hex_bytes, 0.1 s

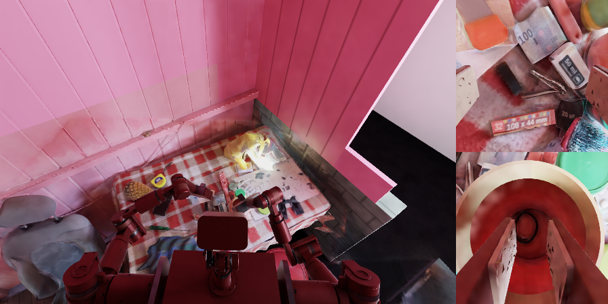R 69 1097 525, -25 89 38, 83 0 55, 19. L -118 1109 577, 37 91 17, 88 -29 -37, 73. Camera 1224, 0 78 63, 100 0 0

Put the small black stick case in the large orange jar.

8018067B9800800800C197FF7ED8158357C37AF000
